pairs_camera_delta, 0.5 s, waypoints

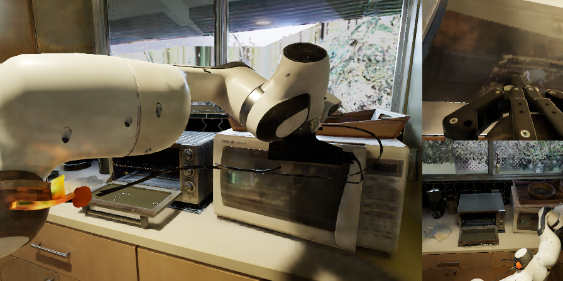R 230 59 665, 23 61 76, -94 -6 33, 1. Camera 426, -1 -98 -18

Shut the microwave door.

position x=+13 y=-3 z=+16 rotation rx=+2.1 ry=+0.1 rz=-0.9 grip=+1
